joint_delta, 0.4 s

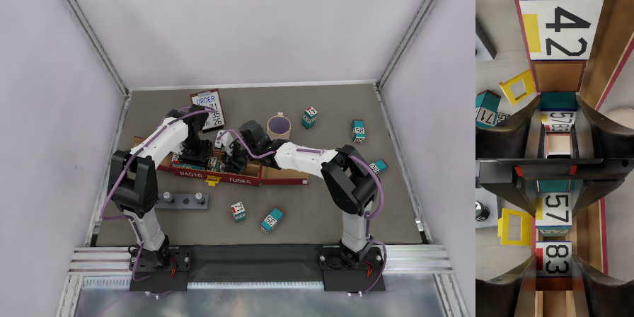R joints 45 110 72 -3 -28 -24, 307 92 93, 13 81 -56, 99 -16 0, 36. L joints -19 105 82 -66 1 -101, 317 153 93, 1 -2 -100, 99 -15 1, 35. Camera -157 10 965, 49 4 -87, 0 -100 -5

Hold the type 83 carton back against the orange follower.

R499499500505498499489 L508515504498511513488
